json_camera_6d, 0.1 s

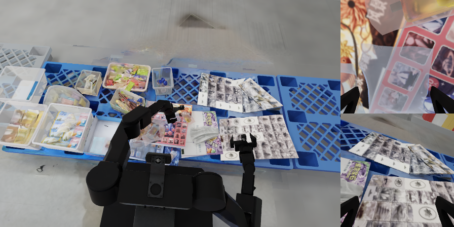R 433 135 1213, 8 -68 73, 96 -14 -24, 99. L 12 23 1432, 20 40 90, 25 86 -44, 90. Camera 1348, 2 -46 -89
{"right": {"position": [0.433, 0.135, 1.213], "rotation": [-0.262, -0.724, -0.638, 0.962, -0.140, -0.236], "gripper": 0.099}, "left": {"position": [0.012, 0.023, 1.432], "rotation": [0.948, -0.309, -0.077, 0.247, 0.864, -0.439], "gripper": 0.090}}

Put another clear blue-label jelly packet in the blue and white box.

{"right": {"position": [0.433, 0.135, 1.213], "rotation": [-0.262, -0.724, -0.638, 0.962, -0.140, -0.236], "gripper": 0.099}, "left": {"position": [0.012, 0.028, 1.434], "rotation": [0.951, -0.301, -0.069, 0.242, 0.865, -0.441], "gripper": 0.090}}
